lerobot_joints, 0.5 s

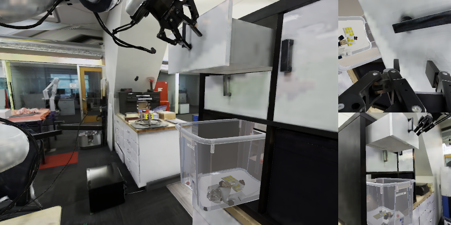R joints -57 -45 35 -123 56 132 72, 551 -34 650, 82 0 -57, 53 -38 76, 43. Camera 234 -457 504, 48 87 -15, 88 -48 1
{"j1.pos": -57.0, "j2.pos": -44.8, "j3.pos": 34.5, "j4.pos": -123.2, "j5.pos": 55.6, "j6.pos": 131.7, "j7.pos": 72.3, "grip.pos": 49}

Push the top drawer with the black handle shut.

{"j1.pos": -59.7, "j2.pos": -39.8, "j3.pos": 39.2, "j4.pos": -119.6, "j5.pos": 54.9, "j6.pos": 135.3, "j7.pos": 71.3, "grip.pos": 48}
